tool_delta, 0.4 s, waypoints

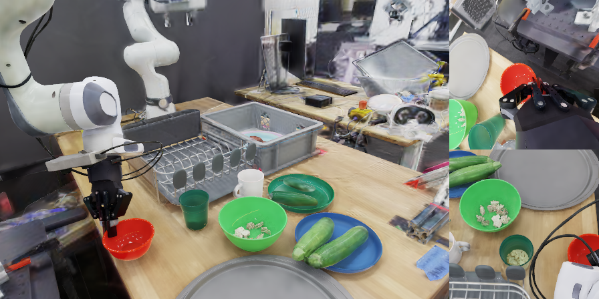R -282 431 517, 7 86 -50, -91 26 33, 6. Camera 493, -2 42 91, 100 5 0

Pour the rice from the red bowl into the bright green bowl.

R492504510502499503494
